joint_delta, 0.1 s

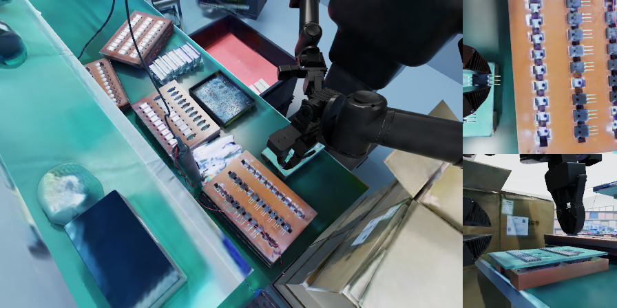R joints 40 -34 30 -131 -88 5 14, 229 20 76, 66 75 0, 0 0 -100, 9. L joints 85 143 78 -104 158 21 73, 453 79 80, 21 0 -98, -4 -100 -1, 15. Camera 780 220 757, -30 -35 -89, -75 66 -1

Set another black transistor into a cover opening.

R500500500500500500500501 L507476497438490470504485
